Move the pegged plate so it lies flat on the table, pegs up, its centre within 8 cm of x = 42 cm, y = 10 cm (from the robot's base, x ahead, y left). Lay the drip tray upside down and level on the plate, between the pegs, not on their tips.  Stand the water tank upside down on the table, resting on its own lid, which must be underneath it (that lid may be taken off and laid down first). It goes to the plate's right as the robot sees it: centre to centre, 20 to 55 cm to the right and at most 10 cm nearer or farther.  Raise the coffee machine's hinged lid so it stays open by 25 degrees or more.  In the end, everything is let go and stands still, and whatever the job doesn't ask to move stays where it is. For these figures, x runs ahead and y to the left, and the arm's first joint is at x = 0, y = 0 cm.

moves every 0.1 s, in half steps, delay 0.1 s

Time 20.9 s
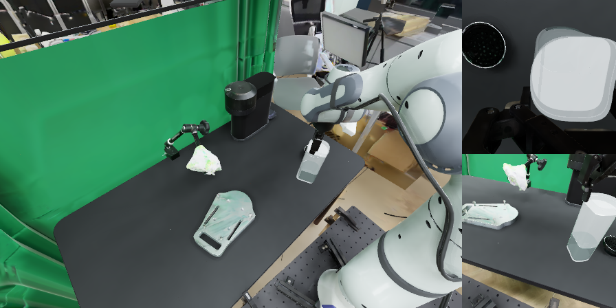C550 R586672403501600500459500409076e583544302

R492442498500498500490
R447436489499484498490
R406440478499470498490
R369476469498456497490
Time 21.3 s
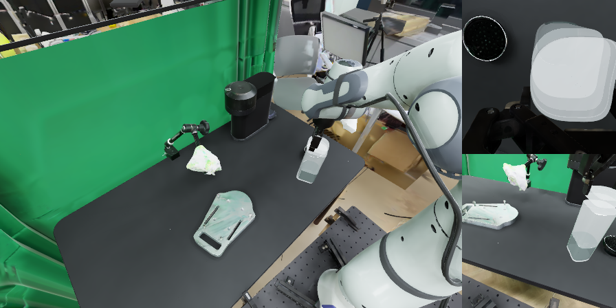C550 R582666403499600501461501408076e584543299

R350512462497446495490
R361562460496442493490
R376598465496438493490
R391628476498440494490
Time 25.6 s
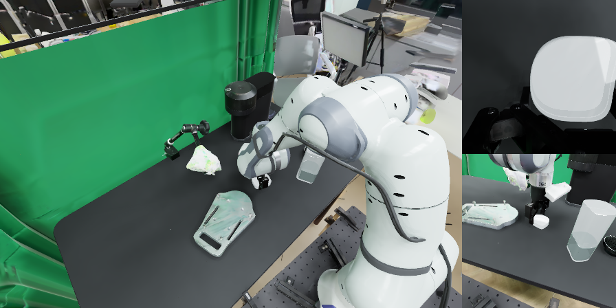C550 R531719392501600499534499406078e556564328

hold
R497496507
R497494509
R497494509
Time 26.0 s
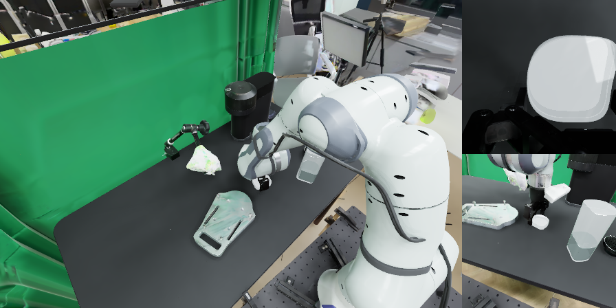C550 R531720391501600499534498406083e556564328

R498494508
R498496508
R499498506
hold
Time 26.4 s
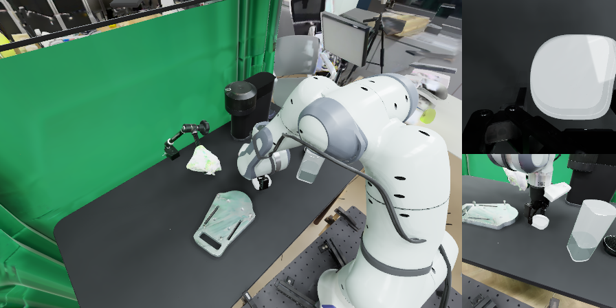C550 R531719392501600500533500406083e556563327

R503464501
R504428499
R530384495502496496500
R557354481504494492500
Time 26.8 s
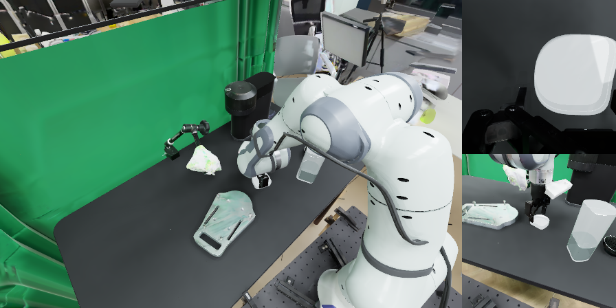C550 R531715394501600502533501406083e557561324

R590340469507492488500
R611336458507492486500
R625356450518486473500
R628376451527482465500
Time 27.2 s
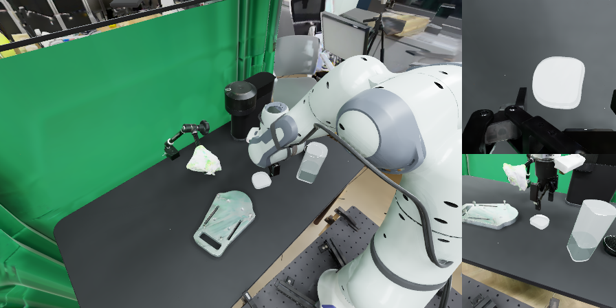C550 R542694395507599508537505407083e566550311

R594420454522484471500
R573456459525484469500
R549482470520486472500
R553496479527482465500
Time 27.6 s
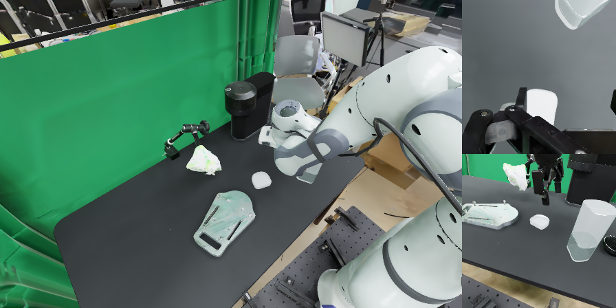C550 R557681390522595524547512412083e578542297

R544500487525484469500
R555510492536480457500
R564516499545476449500
R569522500556470439500
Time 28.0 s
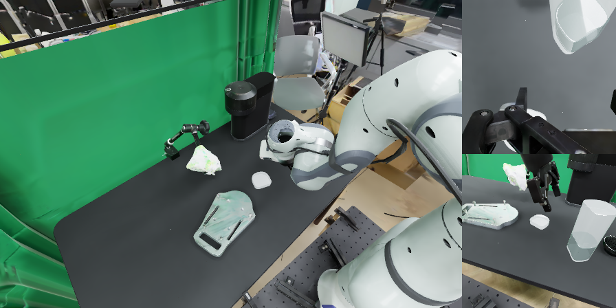C550 R564682388535584541557515419083e578542296

R564532503561466433500
R558538507563464432500
R547542510564462434500
R541546511561462436500
